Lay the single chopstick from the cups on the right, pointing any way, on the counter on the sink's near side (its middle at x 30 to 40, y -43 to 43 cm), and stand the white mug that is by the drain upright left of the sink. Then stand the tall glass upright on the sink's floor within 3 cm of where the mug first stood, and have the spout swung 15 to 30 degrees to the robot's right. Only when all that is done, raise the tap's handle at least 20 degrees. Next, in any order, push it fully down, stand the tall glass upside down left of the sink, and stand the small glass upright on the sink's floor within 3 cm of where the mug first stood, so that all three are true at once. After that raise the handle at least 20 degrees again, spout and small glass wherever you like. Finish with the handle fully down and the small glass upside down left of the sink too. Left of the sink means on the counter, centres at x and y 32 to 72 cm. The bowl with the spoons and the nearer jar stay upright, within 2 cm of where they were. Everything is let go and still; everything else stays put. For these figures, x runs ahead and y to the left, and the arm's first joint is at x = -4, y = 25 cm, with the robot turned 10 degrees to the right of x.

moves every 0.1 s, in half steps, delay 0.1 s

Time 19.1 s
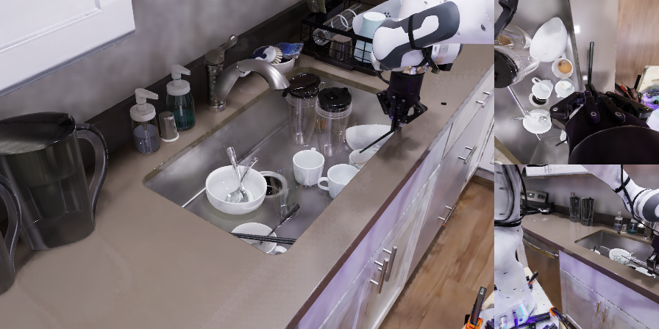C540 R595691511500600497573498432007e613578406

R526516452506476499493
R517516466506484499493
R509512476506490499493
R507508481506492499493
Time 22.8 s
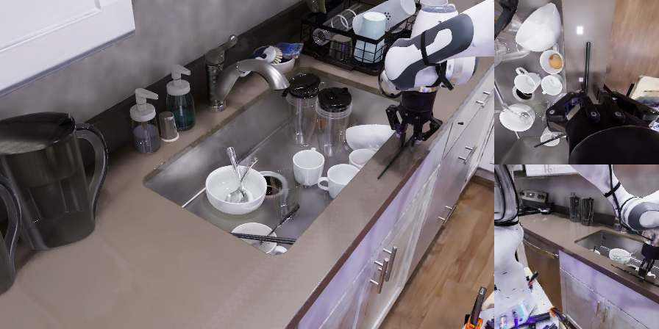C540 R599694505500600498579499439026e615575400

R427432537509552505500
R400462547510570507500
R383488553508580507500
R374520561507584510500
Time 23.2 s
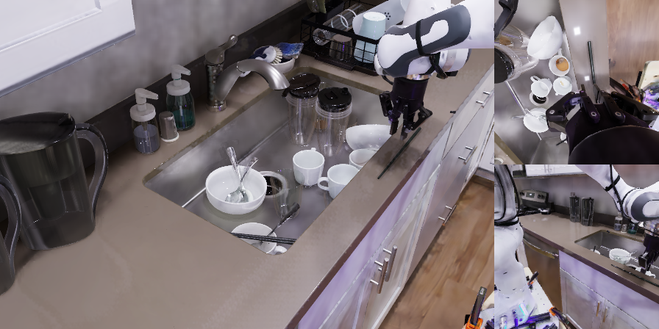C540 R590689508499600501559502419026e613576401

R369544570508586512500
R368564573509584514506
R368574571509582514506
R365580565509576514500
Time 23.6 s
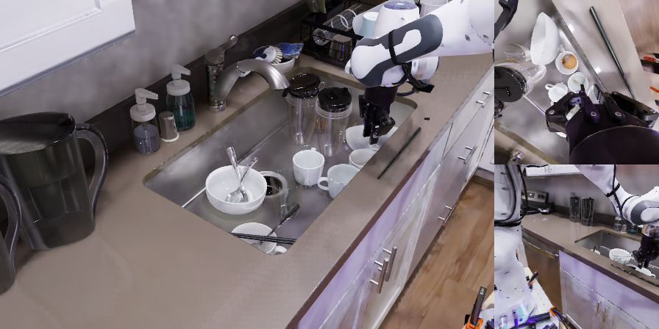C540 R573699514497600504522505403032e607581409

R362582563508572512500
R366578554508560512500
R373572550507552510500
R391558545507540510500
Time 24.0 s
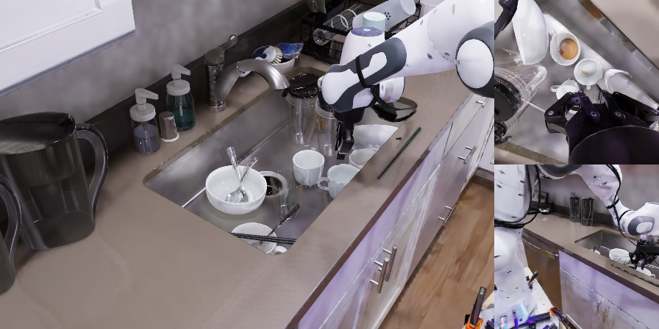C540 R558712517495600506495506400032e600588417

R404546541508532507500
R425530537507522506500
R441516534507514506500
R458500533508510503500
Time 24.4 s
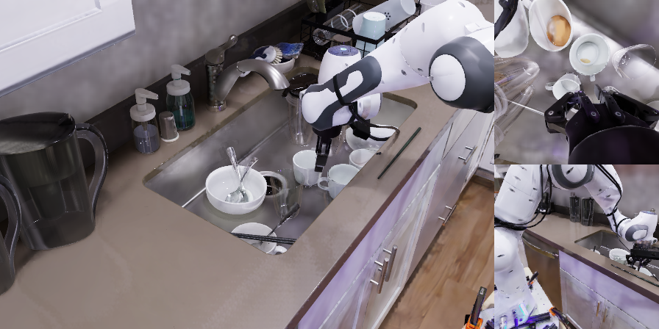C540 R547722519494600507482505402032e594595422

R468488531508508503500
R473482528508508503500
R476478524508506503500
R476478524508506503500
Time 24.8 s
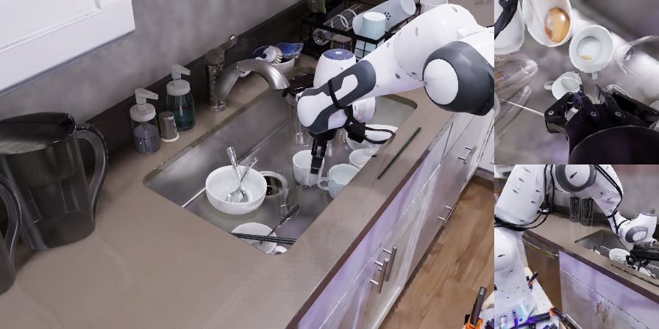C540 R546724520494600507481506402032e592597424

R477480522508506503500
R479484516506504504500
R485490509
R494496505
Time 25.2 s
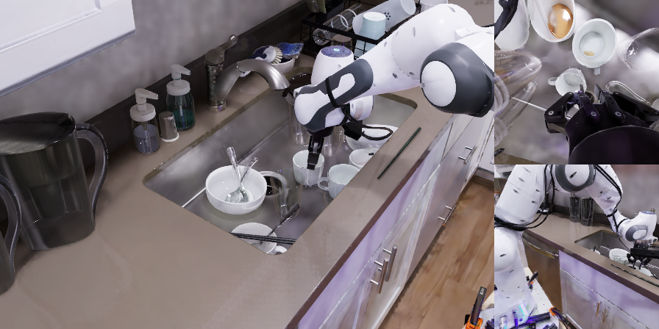C540 R543722522493599510479508403032e592597423

hold
R504502503
hold
hold
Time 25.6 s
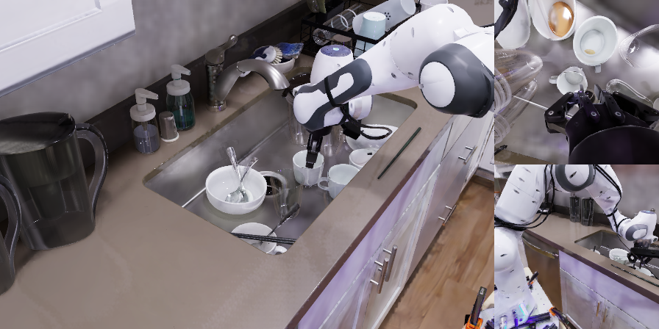C540 R543721523493599511478509403032e591597423

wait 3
R497518504
R494538507
R492564511
R491584513
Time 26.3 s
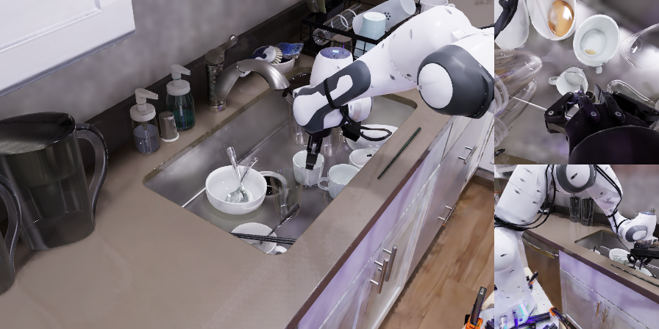C540 R543724523493599511478509403032e590599424

R490578511
R489566510
R488538508
R490514507
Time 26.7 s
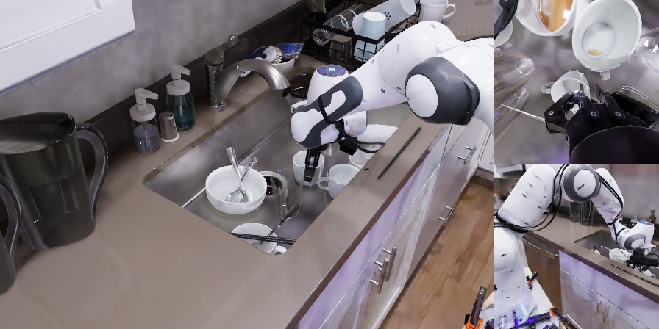C540 R542736524494599511478509403032e588605428

R491500504499500503468
R492494502499500503468
R495494498498500501472
R496496495498500501482
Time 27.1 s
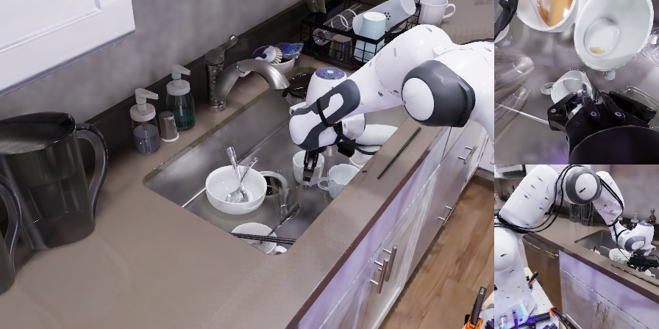C540 R542736525493599511478510403008e588607429

R498498496498500501492
R498498496498500501493
R498498496498500501493
R500498496498500501493
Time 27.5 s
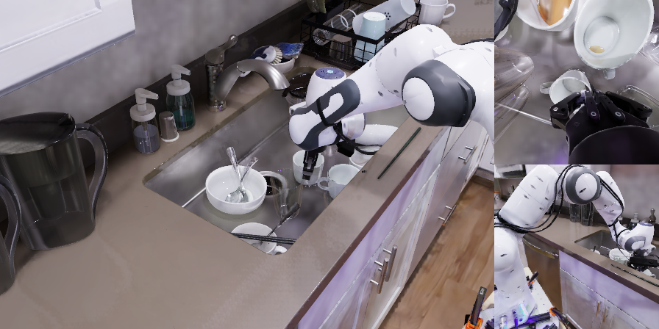C540 R541736525493599511478509403006e588607429

R500498496
R501498497
R501498497
R501498497
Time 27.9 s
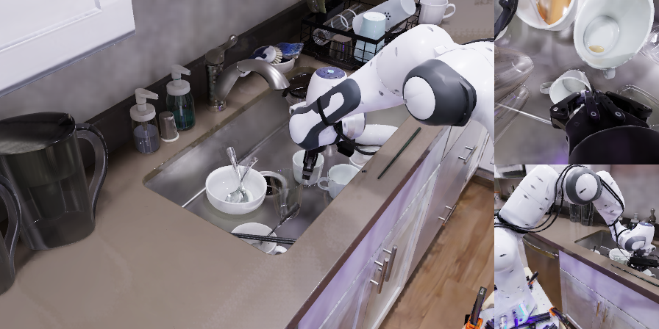C540 R541736525492599511478509403006e588607429

R503472496
R503446496
R503394496
R504346498
